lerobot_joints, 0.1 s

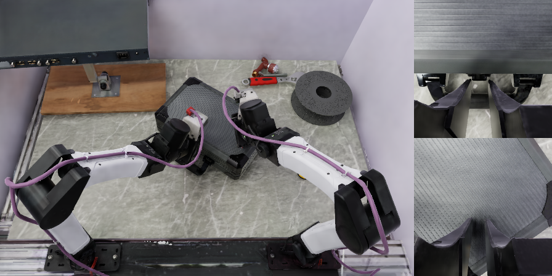R joints 30 81 51 -14 9 8, 334 -138 118, 70 22 -68, 30 -95 1, 15. L joints -46 96 51 5 -7 -6, 311 13 69, 62 -46 -63, -59 -81 1, 22. Camera -180 -10 958, 51 -3 -86, -1 -100 2
{"right_j1.pos": 30.0, "right_j2.pos": 80.9, "right_j3.pos": 51.2, "right_j4.pos": -13.9, "right_j5.pos": 9.4, "right_j6.pos": 8.3, "right_grip.pos": 18, "left_j1.pos": -45.7, "left_j2.pos": 95.5, "left_j3.pos": 51.0, "left_j4.pos": 4.7, "left_j5.pos": -7.5, "left_j6.pos": -6.2, "left_grip.pos": 26}

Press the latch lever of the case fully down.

{"right_j1.pos": 29.9, "right_j2.pos": 81.5, "right_j3.pos": 51.3, "right_j4.pos": -16.0, "right_j5.pos": 8.6, "right_j6.pos": 8.2, "right_grip.pos": 17, "left_j1.pos": -45.5, "left_j2.pos": 96.9, "left_j3.pos": 53.9, "left_j4.pos": 0.6, "left_j5.pos": -7.1, "left_j6.pos": -6.3, "left_grip.pos": 25}
